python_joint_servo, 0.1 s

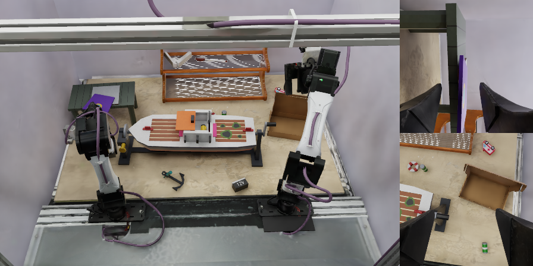R joints -21 64 91 -61 -25 -16, 279 -342 363, 85 12 -52, 15 -99 0, 87. L joints 12 92 20 67 -25 -90, 392 429 149, 80 60 -8, 9 2 100, 53. Camera -638 29 1172, 66 -2 -75, -4 -100 0
right.servo_j([-0.367, 1.125, 1.595, -1.067, -0.438, -0.272])
right.gripper.move(0.087)
left.servo_j([0.216, 1.603, 0.358, 1.165, -0.435, -1.567])
left.gripper.move(0.053)

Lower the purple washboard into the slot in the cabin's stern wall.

left.servo_j([0.219, 1.597, 0.364, 1.158, -0.432, -1.564])
